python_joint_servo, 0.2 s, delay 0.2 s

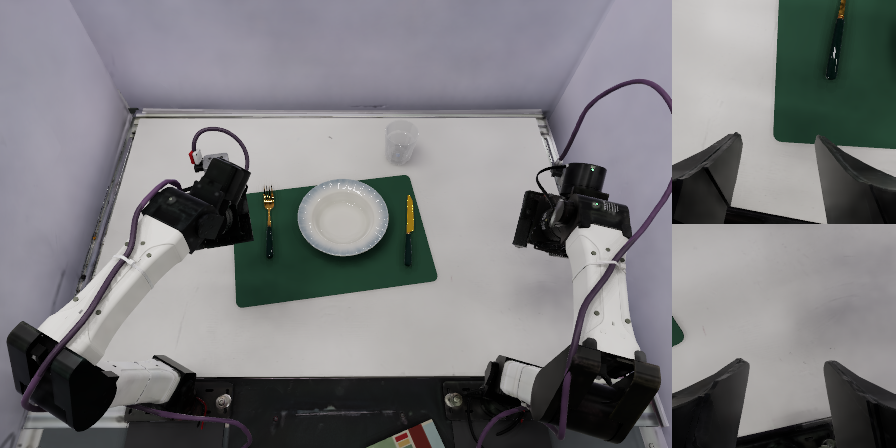R joints -17 70 65 -56 1 0, 255 -383 171, 46 -15 -87, -29 -96 1, 56. L joints -28 74 70 -58 -22 -34, 270 213 187, 55 13 -82, 20 -98 -2, 54. Camera -166 6 953, 51 0 -86, 0 -100 0
right.servo_j([-0.294, 1.225, 1.131, -0.971, 0.014, 0.004])
right.gripper.move(0.056)
left.servo_j([-0.482, 1.294, 1.218, -1.016, -0.380, -0.585])
left.gripper.move(0.054)

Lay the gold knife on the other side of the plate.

left.servo_j([-0.246, 1.217, 1.115, -0.989, -0.236, -0.363])
left.gripper.move(0.055)
